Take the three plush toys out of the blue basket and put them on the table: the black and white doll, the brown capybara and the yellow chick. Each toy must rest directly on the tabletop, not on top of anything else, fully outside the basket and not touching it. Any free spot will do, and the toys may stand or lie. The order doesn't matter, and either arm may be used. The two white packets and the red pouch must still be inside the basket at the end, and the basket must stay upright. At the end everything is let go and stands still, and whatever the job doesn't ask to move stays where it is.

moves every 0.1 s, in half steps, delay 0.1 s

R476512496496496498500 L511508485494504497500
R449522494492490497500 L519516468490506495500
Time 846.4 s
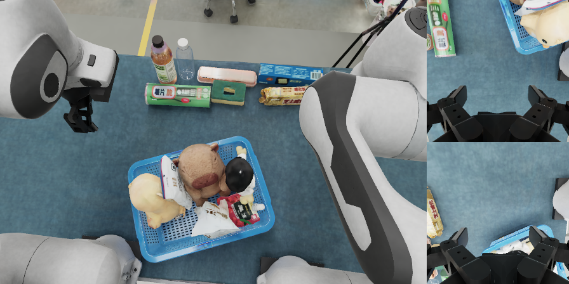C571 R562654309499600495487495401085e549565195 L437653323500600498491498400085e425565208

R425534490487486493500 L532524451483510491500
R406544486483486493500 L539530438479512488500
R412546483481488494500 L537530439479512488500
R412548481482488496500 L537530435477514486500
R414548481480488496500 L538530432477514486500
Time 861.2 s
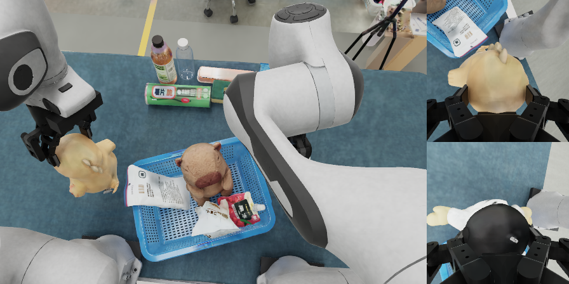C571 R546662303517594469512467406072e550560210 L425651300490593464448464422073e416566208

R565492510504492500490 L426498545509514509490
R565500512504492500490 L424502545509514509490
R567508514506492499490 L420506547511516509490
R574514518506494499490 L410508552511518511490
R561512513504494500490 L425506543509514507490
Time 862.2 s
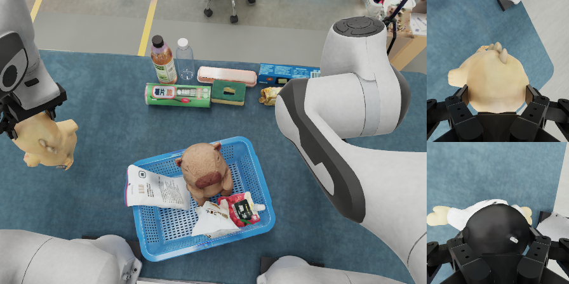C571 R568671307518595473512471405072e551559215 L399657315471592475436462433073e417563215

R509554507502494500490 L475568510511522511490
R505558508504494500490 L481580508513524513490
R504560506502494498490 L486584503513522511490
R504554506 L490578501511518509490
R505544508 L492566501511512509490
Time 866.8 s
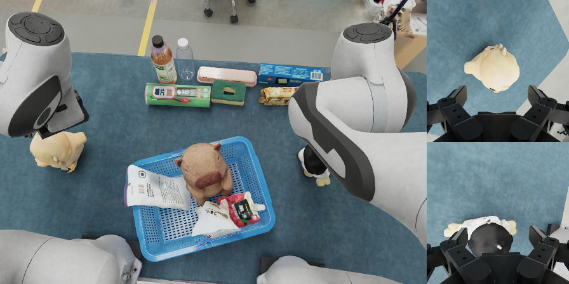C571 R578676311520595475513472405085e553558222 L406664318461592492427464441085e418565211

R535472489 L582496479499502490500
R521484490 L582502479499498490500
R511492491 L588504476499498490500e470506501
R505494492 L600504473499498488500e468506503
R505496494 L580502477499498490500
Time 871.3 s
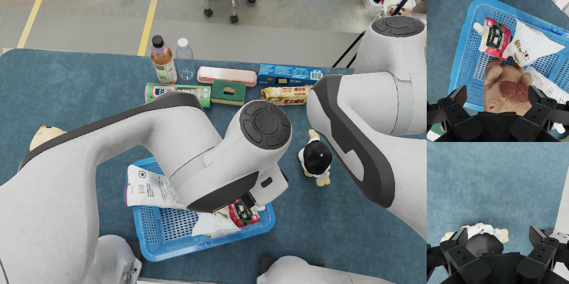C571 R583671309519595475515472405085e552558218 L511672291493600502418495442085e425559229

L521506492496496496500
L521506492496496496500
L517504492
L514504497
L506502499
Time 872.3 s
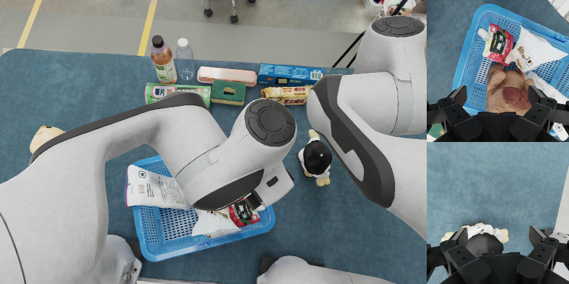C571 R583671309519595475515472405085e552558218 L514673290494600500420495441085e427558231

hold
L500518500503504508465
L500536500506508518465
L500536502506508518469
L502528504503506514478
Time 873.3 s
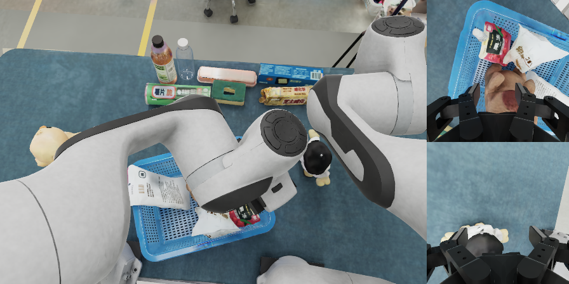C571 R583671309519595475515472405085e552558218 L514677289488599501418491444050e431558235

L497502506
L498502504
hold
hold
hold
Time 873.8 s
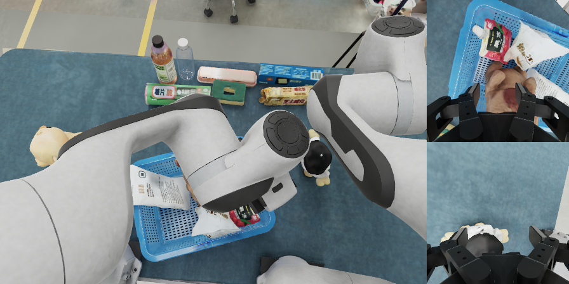C571 R583671309519595475515472405085e552558218 L514677290487599502418490444050e431558235

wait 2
R530496497
R560494495
R570492494
R592490494 L498506500500500504500
R604488497 L500514500501502508500
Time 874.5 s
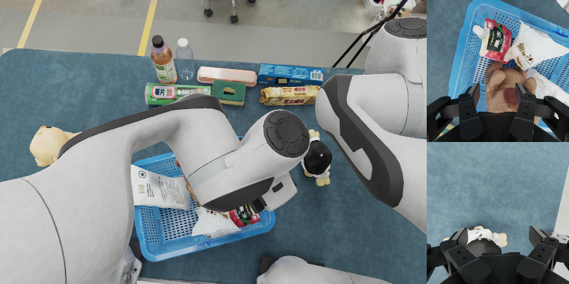C571 R588671308517595476514473405085e552558218 L514677290487599502418490444050e432558235

R610486499 L500520500501502512500
R616486500 L502534500502504518500
R619488502496496496500 L502546500502506524500
R595492506496496496500 L502540500500504520500
R567496508494498497500 L500550500499502516500
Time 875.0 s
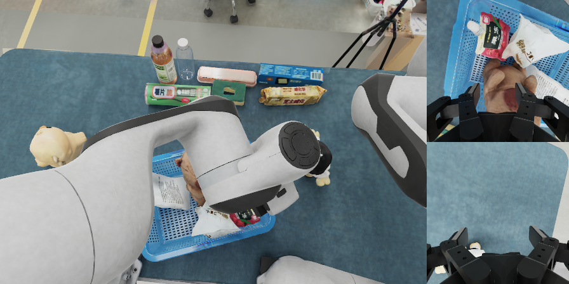C571 R604669306517596477514475404085e553558218 L514682290479598506417485446050e436558239

R543500510494498495500 L496558504499502512500
R531502509494496495500 L494546504499502510500
R527500508496496494500 L494548504
R527500508496496494500 L496544504
R527498508496496494500 L496544504
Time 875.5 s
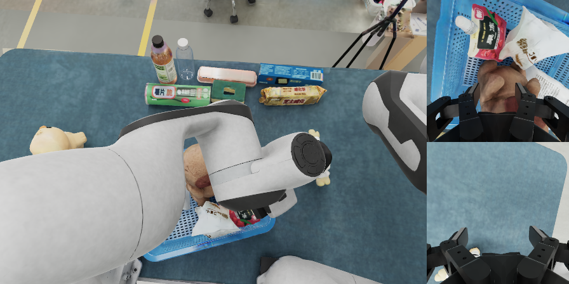C571 R608668306517596477514474404085e554558221 L512690290471595506418478447050e443559246

R523500506 L498534502
R516500505 L494532501
R508502503 L494530501
L492528501
L492524501
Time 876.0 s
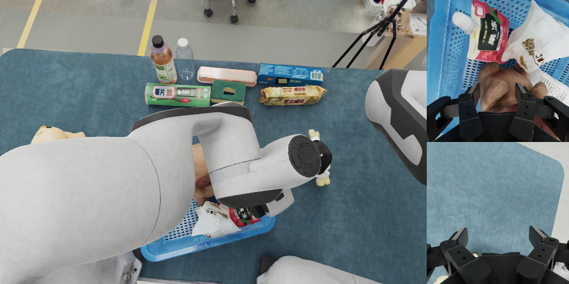C571 R611669307519595475515472405085e555558223 L512695291470595505418477447050e446560249

R498498498 L492522501
R496498498 L492524501
R496498498 L490526501
R496498498 L490524499
R498498498 L492518499
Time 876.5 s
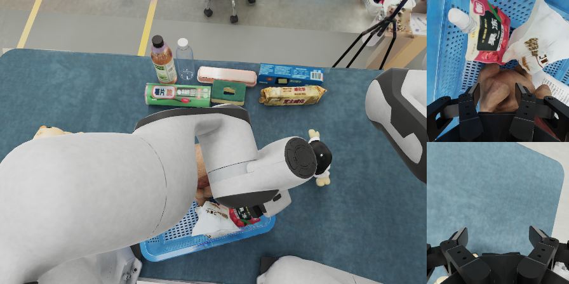C571 R611669308519595475515472405085e555558223 L511698291470595505418477447050e447560251

R498498496 L494514499
R498498496 L496510500
R498498496 L496508500
R498498496 L496508500
R498498496 L494506501
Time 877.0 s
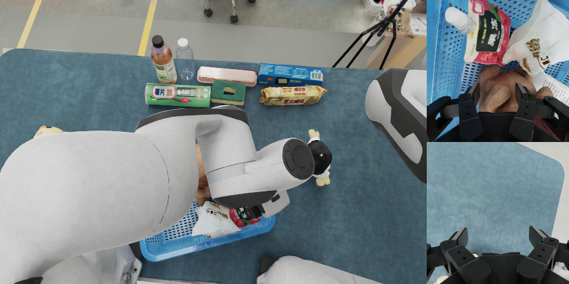C571 R611669308519595475515472405085e555558223 L511700291471595505418478447050e448560252

R498498496 L494504501
R498500496 L496502502
R498500496
R498502496
R498502496
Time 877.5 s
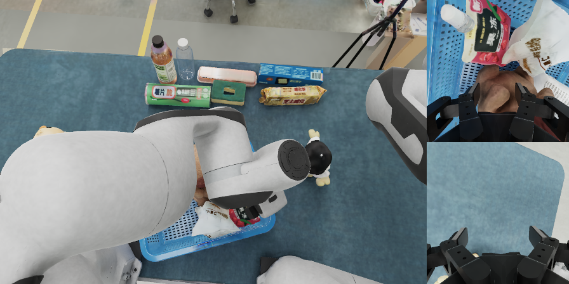C571 R611668308519595476515473405085e555558223 L510701291472596505418479447050e448560252

R498502496
hold
hold
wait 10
L500500498500500500489
L500500498500500500489
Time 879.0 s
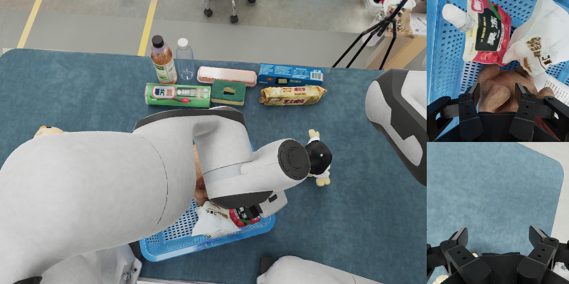C571 R611668307519595475515472405085e555558223 L510700291472596506418479447048e448560252

L498500498500500500486
L498502498500500500494
L498502500500500500488
L498504500500498500493
L496504500500500500469
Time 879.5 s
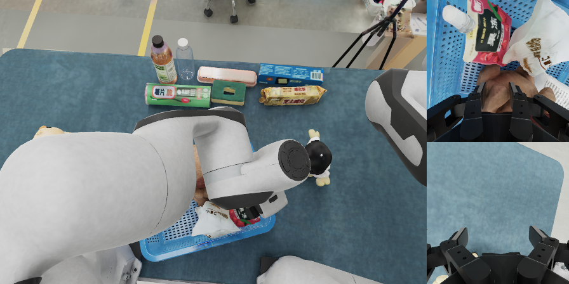C571 R611668307519595475515472405085e555558223 L510700291472596506418479447030e447560252

L498504498500500500470
L498504498500500500470
L498504498500500500471
L498504498
L498504498
L498504500
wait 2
L499482508
L499462516
L498432520
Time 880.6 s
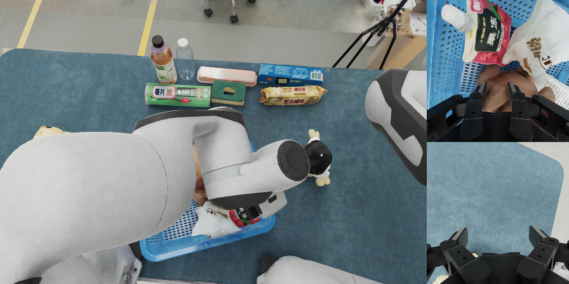C571 R611668307519595475515472405085e555558223 L510700291472596506418479447029e447560251

L498404522
L502368522494500499490
L506342520492500495490
L507326513483496485490
L506320505476494480490
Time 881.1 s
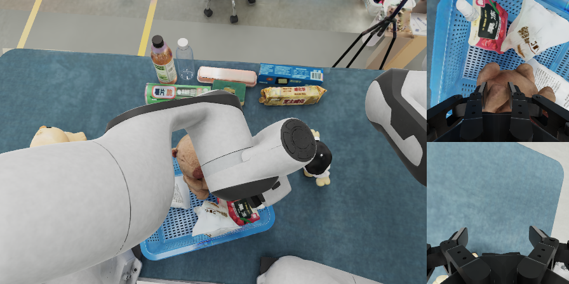C571 R611668307519595475515472405085e555558223 L510685296473596505419480445029e440558244

L483334513470492473490
L462352525465492467490
L441398537465494469490
L431436542470496473490
L430464544472498476490
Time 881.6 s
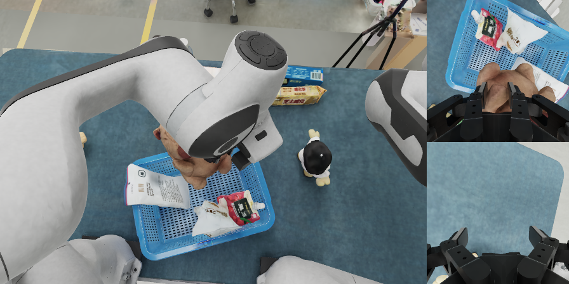C571 R611668307519595475515472405085e555558223 L502659304491599487421485441028e426558234

L452480526478500482490
L452486526481500484490
L450486528480500482490
L441482535478498480490
L454482528482500481490
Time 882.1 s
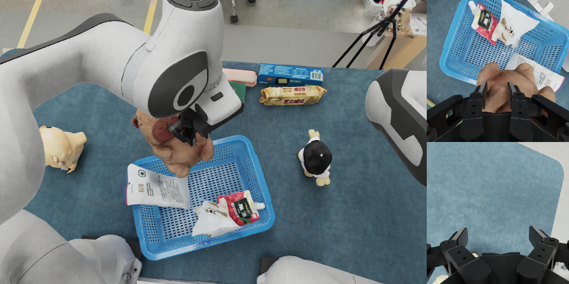C571 R611668307519595475515472405085e555558223 L491659311500597477421486440028e423558234

L451482534482498481490
L451482536480498480490
L444482545478498478490
L459482540482500481490
L458480546482500481490
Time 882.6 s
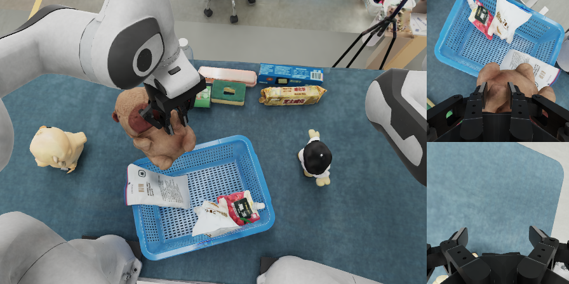C571 R611668307519595475515472405085e555558223 L478659318510595469423488437028e421558236

L458480550480500480490
L449478557478500478490
L462480549482500481490
L459480556482500479490
L457480558480500478490
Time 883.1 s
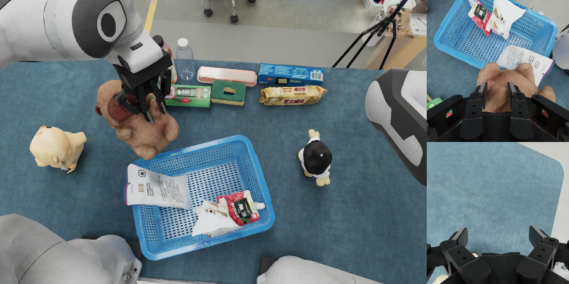C571 R611668307519595475515472405085e555558223 L467659325519591462424489436028e423558242

L447478563478498476490
L461480556482500479490
L457482560482500479490
L457484562482500479490
L448484569480498476490
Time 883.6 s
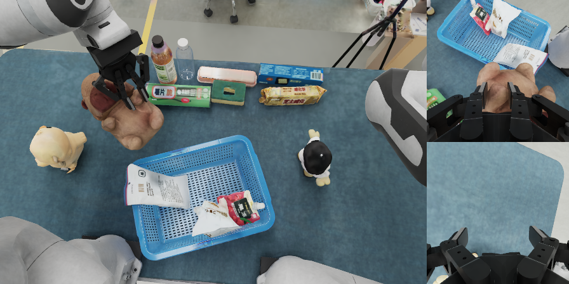C571 R611668307519595475515472405085e555558223 L456659333528584455426489434028e425558252

L461486560484500479490
L457498560482498475490
L459510562480498474490
L453518566477496470490
L457540564475496468490
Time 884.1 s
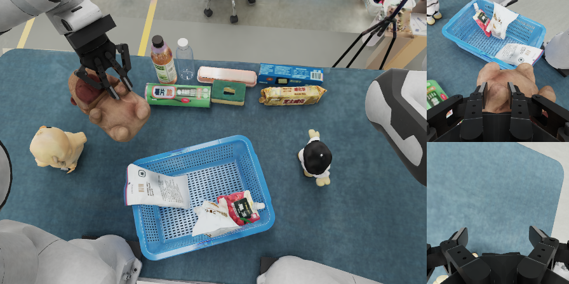C571 R611668307519595475515472405085e555558223 L444662341540575447428489431028e429562268

L467558557475494466490
L478570550475496466490
L493578541477496466490
L503580534479496468490
L511574529481498469490
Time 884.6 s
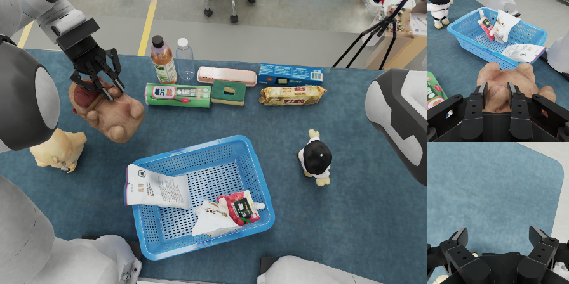C571 R611668307519595475515472405085e555558223 L438675345552562441431488428028e431571287

L514566527485498471490
L514554527488498473490
L514540527490498475490
L512528525494500476490
L512518525498500480490
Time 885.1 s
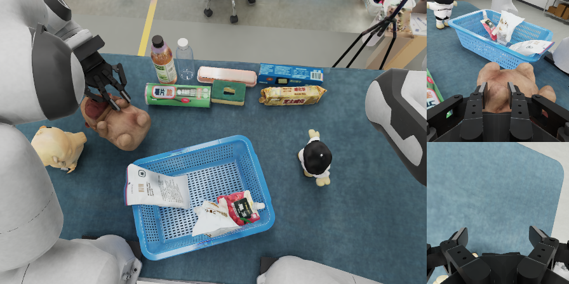C571 R611668307519595475515472405085e555558223 L438690345558551437433487427028e431581300

L512512525500500482490
L514502525500500482490
L514500525503500484490
L514500525503500484490
L514502523503500484490
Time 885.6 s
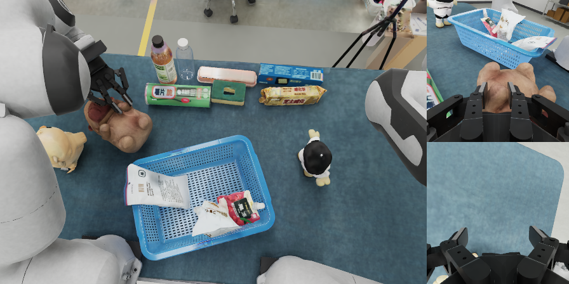C571 R611668307519595475515472405085e555558223 L438694345559549436433486427028e431585304

L512506523503500484490
L512508525503500484490
L512504525505500486490
L512498525505500486490
L514494525505500486490
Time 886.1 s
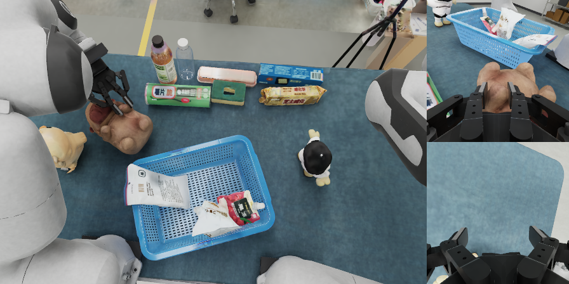C571 R611668307519595475515472405085e555558223 L438697345559548435432486428028e431587305

L514492527505498486490
L514492527505498486490
L512492525505498486490
L510492519503500488490
L505492512501500492490
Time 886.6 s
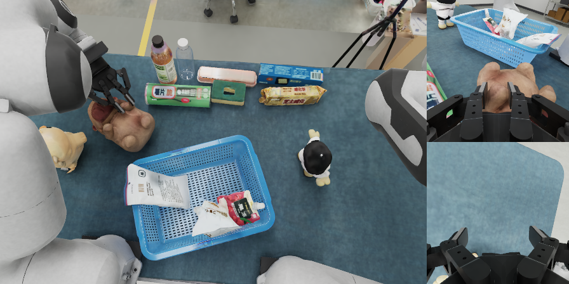C571 R611668307519595475515472405085e555558223 L439697347561547437432490427028e430587306

L503494506
L502496502
hold
hold
hold
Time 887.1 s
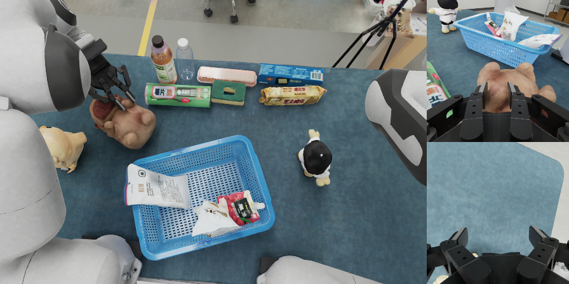C571 R611668307519595475515472405085e555558223 L439696349563546437432492427028e429588306

hold
hold
L500498498500500500517
L500498498500500500517
L500498498500500500517
L500498498500500500511
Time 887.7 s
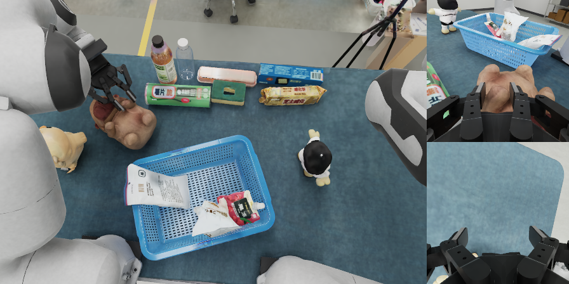C571 R611668307519595475515472405085e555558223 L440696348563545437432492427039e429588306

L494480504
L487460511
L481430518500500502540
L476406522500500502540
L477384516500500504536
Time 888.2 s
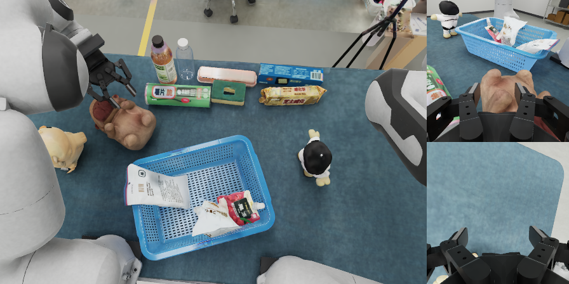C571 R611668307519595475515472405085e555558223 L439690350563544436432494427053e429587305

L481374508501500506528
L486380499499500508520
L490392495499500508512
L493430491499502508500
L493466491499502506500
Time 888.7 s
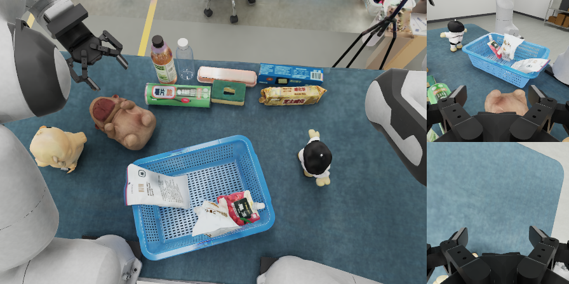C571 R611668307519595475515472405085e555558223 L437669353564544437432495427085e427581299

L493492491497502506500
L493504491497500506500
L493506491497500506500
L493506491497500506500
L493506493497500506500
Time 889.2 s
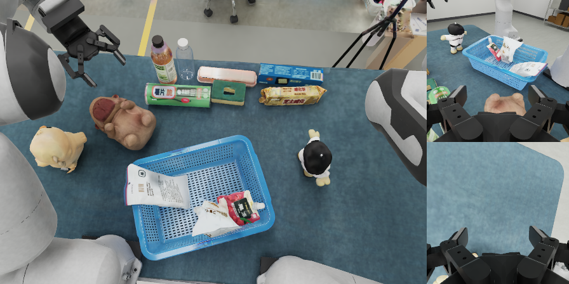C571 R611668307519595475515472405085e555558223 L437665352564545437432494427085e426579297

L497504494
hold
hold
hold
hold
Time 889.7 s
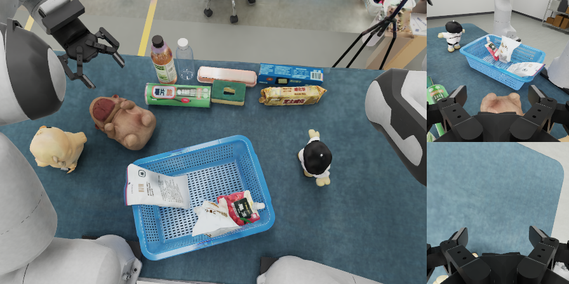C571 R611668307519595475515472405085e555558223 L436666352563545436432491427085e426579297

hold
hold
hold
hold
hold
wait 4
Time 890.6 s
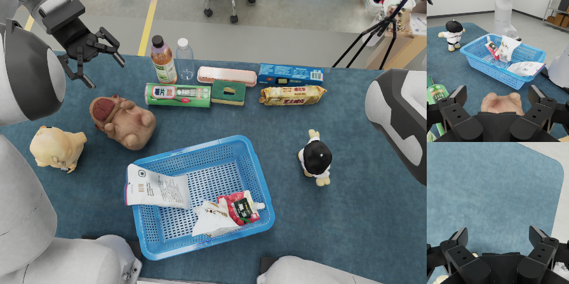C571 R611668307519595475515472405085e555558223 L436666352563546437432492427085e427578297

hold
hold
hold
hold
hold
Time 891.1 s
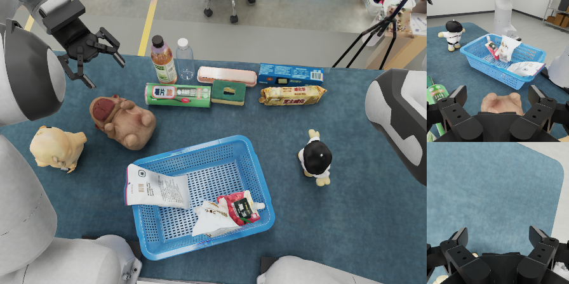C571 R611668307519595475515472405085e555558223 L437666352562546437432492427085e427578297

done
